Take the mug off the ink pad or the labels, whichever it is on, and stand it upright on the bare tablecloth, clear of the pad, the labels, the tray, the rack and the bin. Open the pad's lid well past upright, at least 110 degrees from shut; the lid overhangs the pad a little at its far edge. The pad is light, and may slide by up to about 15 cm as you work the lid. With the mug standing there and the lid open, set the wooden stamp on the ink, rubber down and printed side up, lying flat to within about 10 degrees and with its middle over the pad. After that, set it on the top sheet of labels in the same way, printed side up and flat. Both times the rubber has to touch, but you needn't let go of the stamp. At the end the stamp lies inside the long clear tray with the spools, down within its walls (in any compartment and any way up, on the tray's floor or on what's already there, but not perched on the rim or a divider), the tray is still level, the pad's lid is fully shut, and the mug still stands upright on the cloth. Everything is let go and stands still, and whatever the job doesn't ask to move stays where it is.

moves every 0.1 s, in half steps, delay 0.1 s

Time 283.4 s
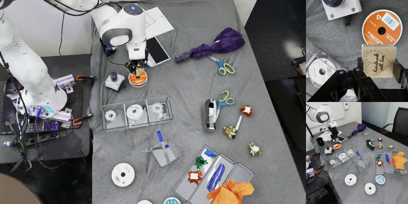C563 R480734408500600494565504576049e396591386

R391494355512486500490e378492387
R393494360512486498490e373500401
R397496363512486498490
R409496384510488497490
R417496404510488497490
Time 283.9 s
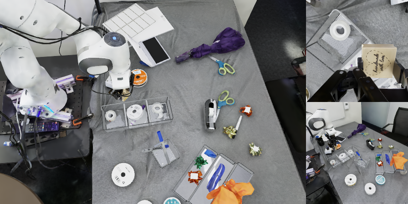C563 R465734375498600496562505578049e381590370

R436498442510488497490
R448498467508490498490
R463498495508490498490
R472500511506492499490
R477500517506492499490
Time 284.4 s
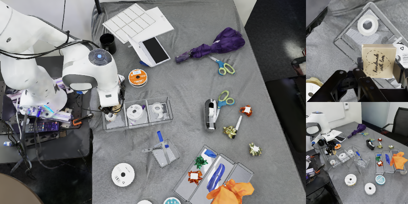C563 R458734361500600497560502580049e371591365

R478502519504492500490
R480502518504492500490
R480502518504492500490
R482500517504494500490
R489498513
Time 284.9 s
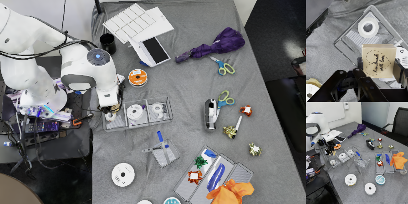C563 R456734362500600498559502581049e369591365

R493496508
R497498504
hold
hold
hold
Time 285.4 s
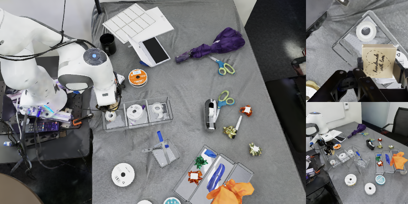C563 R455734363501600500557500582049e366592363

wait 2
R504502498
R503502496
R503502496
R503502496
R503500496
R504500495
R504500495
hold
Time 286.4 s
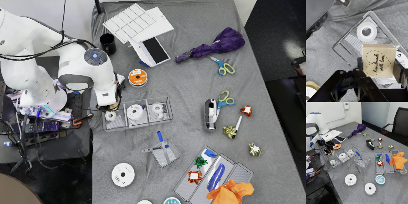C563 R455734363500600499557500582049e367592364

hold
hold
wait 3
R497514504
R496528505
R494554506
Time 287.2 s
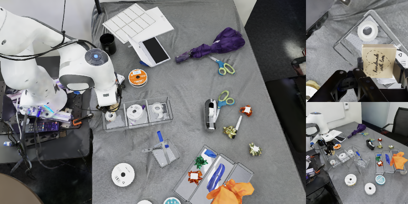C563 R455735363500600499557501582049e369591364

R492574507
R489584506
R490586503
R494582501
R495578496
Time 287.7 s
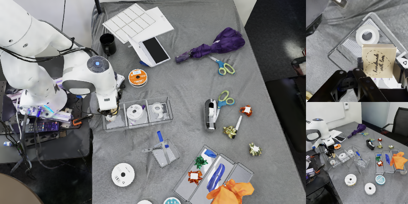C563 R454746364500600500558500581049e383590369

R495572491
R495568487e628530608
R493558483495498498490e607532587
R493550483493496499490e591532566
R491544480494498501490e576530543
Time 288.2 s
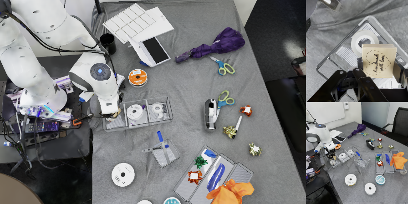C563 R454756366500600502559498581049e402593382

R492538477
R494524476
R495512475
R496504477
R496502480
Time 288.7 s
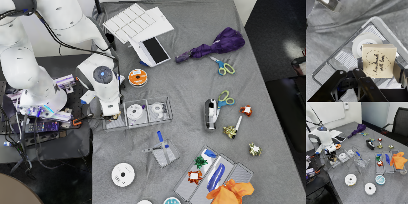C563 R453761366498600501558500582049e411596387

R495500482
R495500482
R494502485
R494502489
R493502495
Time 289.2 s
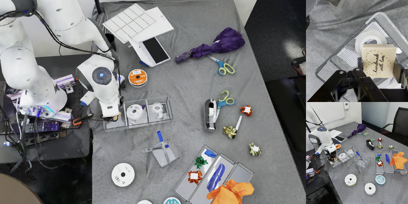C563 R454761364499600500558500581049e411596387

R495500498
R494500501
R494500501
R494500501
R495500503
R495500503
R496500502
R496500502
R496500502
R496500502
R496500502
R496500502
R496500502500498500514
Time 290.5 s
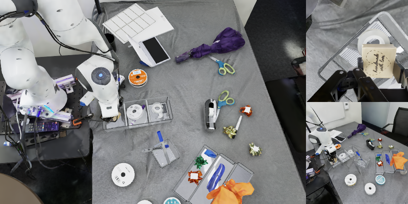C563 R453761363500600499558501581049e412597387

R496498502502500499512
R496498502502500499512
R503498501502500499505
R512494500
R513494499
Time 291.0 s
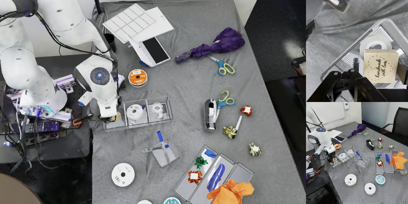C563 R451762364499600499558501582061e411596387

R513478499
R513464499
R510438501
R496420514
R486398524508508498500e283466334
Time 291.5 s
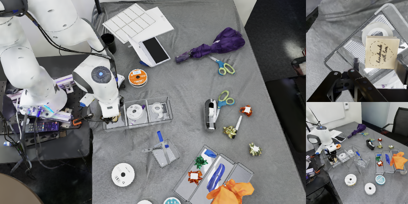C563 R455757361500600497556502583061e406594384

R480376527510512497500e238482322
R482360530511518494500e216498332
R485348531510522490500e205518349
R499366556510526485500e253524383
R511396587510528481500
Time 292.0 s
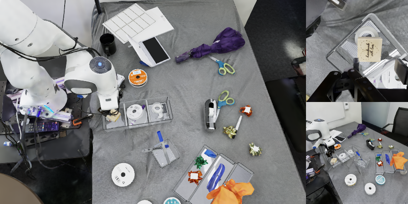C563 R454743365499600501559500580061e382591367

R519440634511526483495
R514480659509524491495
R517506671506524494494
R524516676507526496500
R528522672507526496500
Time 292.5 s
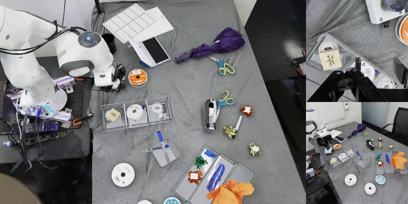C563 R459731391513599510570484570055e366593360

R532524667504526495500
R539526666504526495500
R546524666502528495500
R549526667502526495500
R550528669502526495500
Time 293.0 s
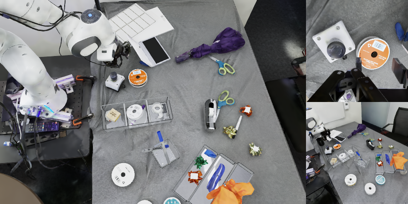C563 R464731424521597515578474558054e381590373

R544530651503524496495
R540532635503522496495
R533530601501518497495
R526528572499514498500
R519524542497508499500
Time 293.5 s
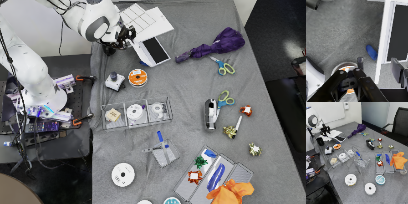C563 R470732449527595516583469547049e392591390

R511520524
R506518515
R501516511
R500514509
R500514509
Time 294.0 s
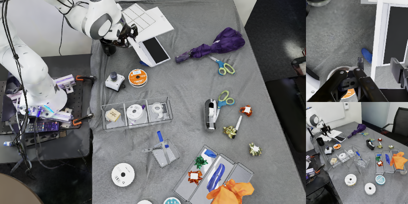C563 R472733452528595516584468545048e395592393

R500514509
R501512506
R504508503
R504502498
R503498496
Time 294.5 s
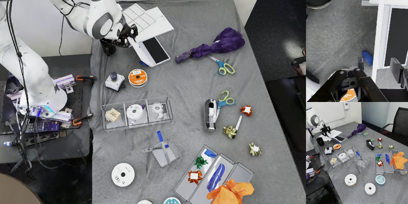C563 R472735453527595514584469545048e396592395

R501496497
R498496496
R497496499
R497496499
R497496499
R497496499
R496496497
R496496497
R496498497
R496498497
R496500497
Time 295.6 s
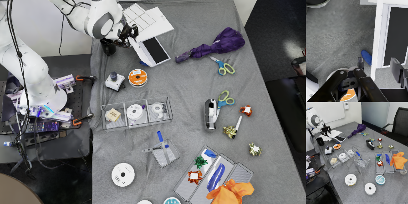C563 R472735453528595514584469545048e396592396

R496500497
R495500496
R495502496
R502514499
R509528504
R519546510
R527562515
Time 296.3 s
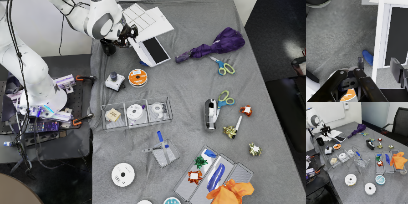C563 R472736453527595514584470545048e397593396

R533566518
R539566522
R537550521502502499472
R533534518502502499472
R531514519502502499465
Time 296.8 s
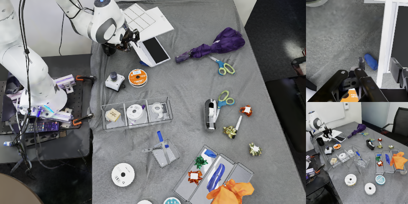C563 R474744454526596513584470545041e403596403

R532500521504500498474
R540492526501500502477
R546490530498500505486
R545492528492500514493
R543492529489500522493
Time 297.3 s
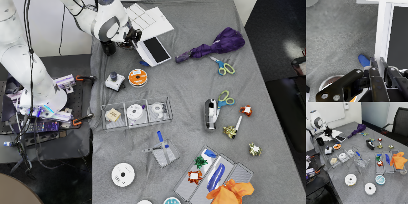C563 R478743456525596513585472545010e405597403

R540496531488500527493
R538498532487500530490
R538504532486500533490
R537512534486500533490
R538520536487500535490
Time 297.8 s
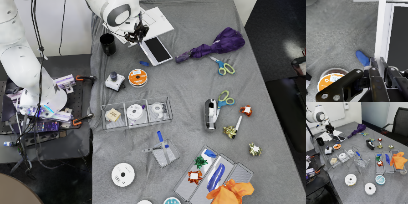C563 R483738458510599503588490547010e407597403

R540524540489502534490
R540528540490502535490
R541530541488502536490
R541532541489500538490
R543532545491500537490
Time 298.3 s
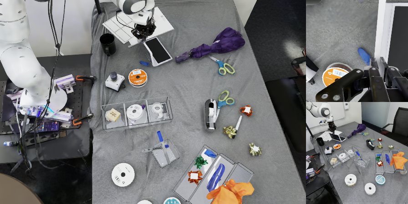C563 R487737460492599491588511546010e415603408

R541534546491502537490
R541536546491502537490
R536538544493502533490
R530538543498502529490
R530544543502502520514
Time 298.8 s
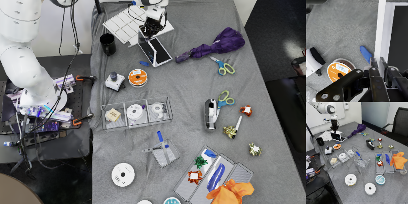C563 R493737462474595481584532543010e425613414

R530546543507502512507
R537550546510502506523
R542554548510502501515
R548558549512502498525
R553564551513502495516
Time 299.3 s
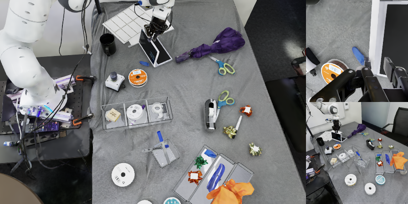C563 R498741466472594480584534543032e431620417

R555572550514500492521
R556576547516500491512
R555580545515500490523
R553582542515500490514
R551584538516500487514
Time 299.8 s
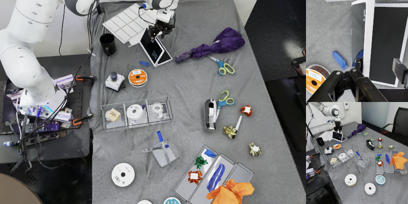C563 R506749471478597485586526544060e434626420

R550584537516500484507
R542580531515500485500
R533574527513500486500
R522564520510500490500
R515556515509500491500
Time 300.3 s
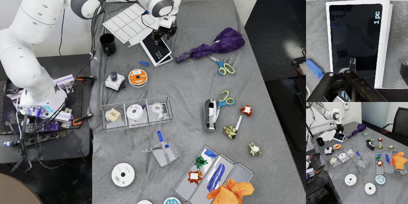C563 R513758475488599492588514546070e437631421

R510550510507500492500
R508548510507500492500
R505548509506500494500
R504548507504500495500
R501544506
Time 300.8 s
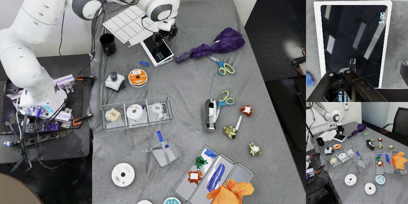C563 R515762476492600495588509546070e437632421

R501540506
R501534506
R501532506
R503532505
R503532505
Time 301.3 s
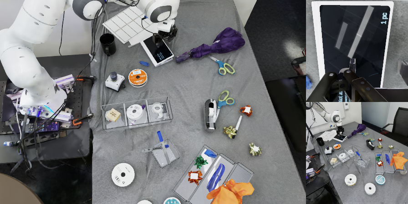C563 R515763477493600495588508546070e438633422

R500528504
R500522504
R502510504
R502504504
R502504504
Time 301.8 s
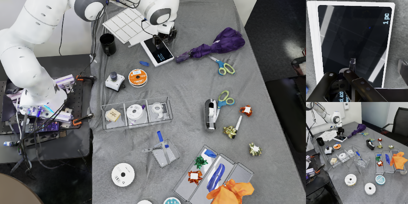C563 R515767477494600496588508546070e438634422

R502490504
R502476504
R498442501502500499506
R496408500500500500507
R478368489501500502512
R454342475499500503506
R438344466498500505509
